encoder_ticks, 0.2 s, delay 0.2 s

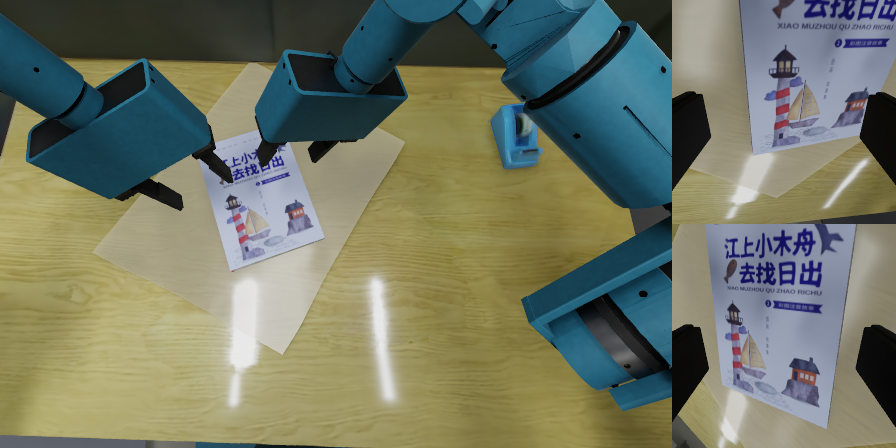R joints 152 -100 38 61 65 -86 -145, 497 -9 93, -10 50 -86, 34 -80 -50, 71. L joints -125 -93 140 -98 -43 107 -89, 448 110 94, -9 -31 -95, 40 -88 26, 72. Camera 281 -75 508, 27 1 -96, 2 -100 0
3773,913,2479,2744,2789,1067,393,71,624,987,3636,930,1563,3271,1033,72

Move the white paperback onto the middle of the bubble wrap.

3780,915,2483,2753,2793,1057,401,72,616,986,3631,921,1554,3281,1027,72
